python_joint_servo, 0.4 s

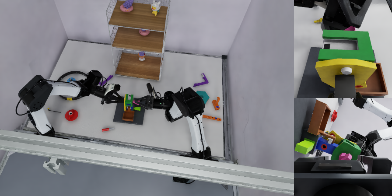R joints 35 125 43 82 -57 67, 267 -35 107, -5 100 0, -38 -2 92, 59. L joints -36 98 50 8 45 28, 263 64 113, 1 -87 -48, -100 -4 4, 20. Camera -390 -180 1202, 53 7 -84, 15 -99 1
right.servo_j([0.614, 2.179, 0.751, 1.431, -0.999, 1.173])
right.gripper.move(0.059)
left.servo_j([-0.627, 1.709, 0.868, 0.135, 0.793, 0.481])
left.gripper.move(0.020)

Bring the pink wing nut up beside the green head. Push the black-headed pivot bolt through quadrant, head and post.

right.servo_j([0.616, 2.173, 0.745, 1.427, -0.988, 0.088])
right.gripper.move(0.060)
left.gripper.move(0.000)
